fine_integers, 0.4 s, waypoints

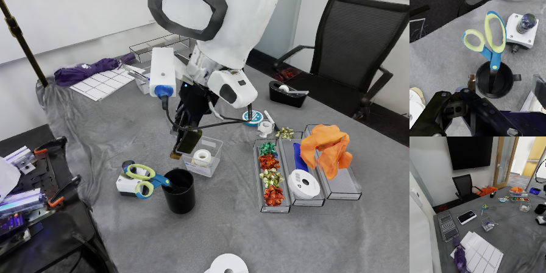R 423 -353 241, -40 23 -89, 50 87 0, 71. Camera 265 -721 617, 40 62 -68, 82 -58 -5
42318,-35311,24107,-6883,-25824,-1642,7086

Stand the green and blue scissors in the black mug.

done
